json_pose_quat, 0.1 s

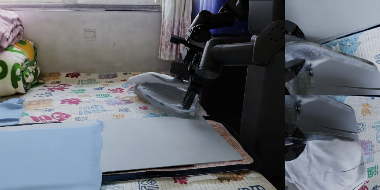R 279 -301 166, 35 -22 -91, -9 -98 20, 10. L 281 -127 80, 18 -41 -89, -29 -89 35, 44. Camera 592 1034 494, -9 -95 -30, -100 10 0
{"right": {"position": [0.279, -0.301, 0.166], "rotation": [0.108, 0.977, -0.026, 0.182], "gripper": 0.010}, "left": {"position": [0.281, -0.127, 0.080], "rotation": [0.198, 0.964, -0.128, 0.121], "gripper": 0.044}}

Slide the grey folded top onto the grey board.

{"right": {"position": [0.279, -0.302, 0.166], "rotation": [0.108, 0.977, -0.027, 0.182], "gripper": 0.000}, "left": {"position": [0.282, -0.126, 0.073], "rotation": [0.195, 0.964, -0.132, 0.122], "gripper": 0.043}}
